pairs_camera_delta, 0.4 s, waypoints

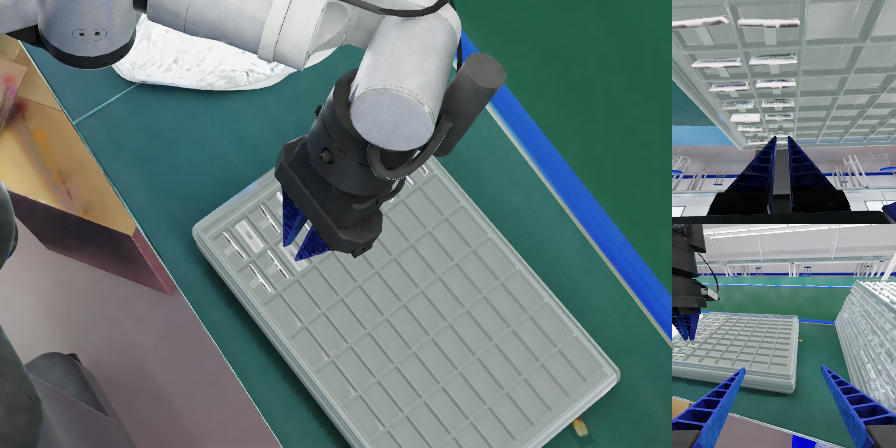R 54 281 901, 64 -59 50, 74 65 -18, 103. L -39 22 1041, -31 51 81, 61 75 -24, 17. Camera 1105, 0 -30 -96

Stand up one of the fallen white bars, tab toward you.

L: position x=-2 y=+1 z=+5 rotation rx=+0.6 ry=-0.1 rz=-0.2
